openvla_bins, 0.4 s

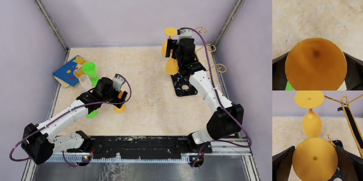R 219 -232 868, 2 -72 69, 100 -1 -4, 75. L -103 34 917, 47 -18 86, 79 53 -31, 86. Camera 954, -3 -48 -87

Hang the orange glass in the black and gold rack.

128 128 128 127 128 128 186 128 128 128 128 128 128 255
